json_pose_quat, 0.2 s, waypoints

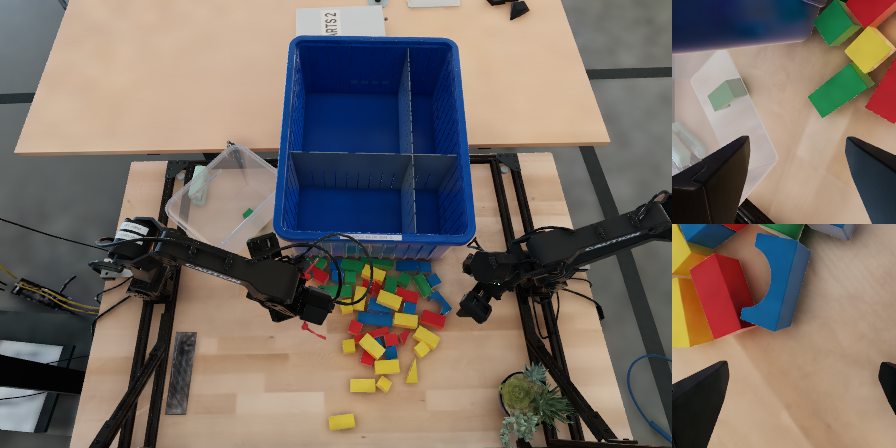R -52 -288 52, -20 38 -90, 70 -59 -40, 80. L 11 165 137, 55 14 -82, -78 -26 -57, 52. Camera -304 22 1037, 42 0 -91, -2 -100 -1
{"right": {"position": [-0.052, -0.288, 0.052], "rotation": [0.220, -0.892, -0.394, 0.013], "gripper": 0.080}, "left": {"position": [0.011, 0.165, 0.137], "rotation": [0.231, -0.769, 0.565, -0.190], "gripper": 0.052}}

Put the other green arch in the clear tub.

{"right": {"position": [-0.052, -0.288, 0.051]}, "left": {"position": [-0.009, 0.163, 0.118], "rotation": [0.281, -0.668, 0.675, -0.142], "gripper": 0.053}}
